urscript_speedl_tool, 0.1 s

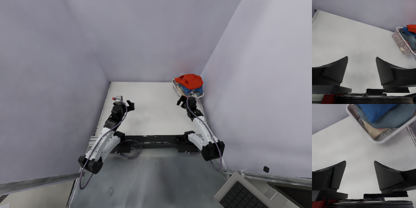R 277 766 486, 3 50 87, 94 29 -19, 87. L -222 726 437, 10 27 96, 95 -31 -1, 88. Camera 957, 2 85 52, 100 -3 0

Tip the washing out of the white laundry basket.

speedl(in_tool([0.041, 0.132, 0.039, -0.25, -0.05, 0.66]), a=5) # right
rq_move(26) # right
speedl(in_tool([0.033, -0.129, -0.016, 0.11, 0.03, -0.02]), a=5) # left
rq_move(0) # left
